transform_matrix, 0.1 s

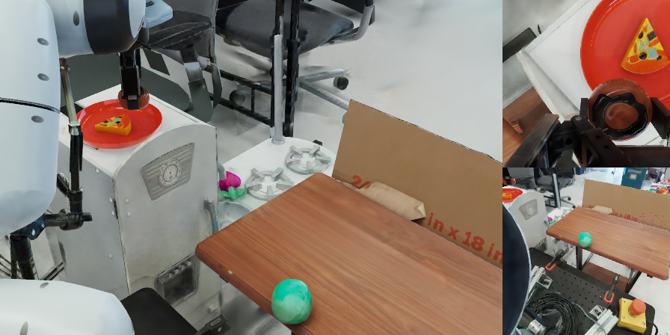R 465 567 183, -2 4 -100, 52 85 2, 60. Camera -45 -404 751, 53 64 -56, 77 -64 0
matrix: -0.854 0.520 -0.018 0.465 0.519 0.854 0.036 0.567 0.035 0.022 -0.999 0.183; gripper: 0.060

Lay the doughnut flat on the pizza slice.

matrix: -0.821 0.571 -0.001 0.474 0.571 0.821 -0.004 0.616 -0.002 -0.004 -1.000 0.170; gripper: 0.020
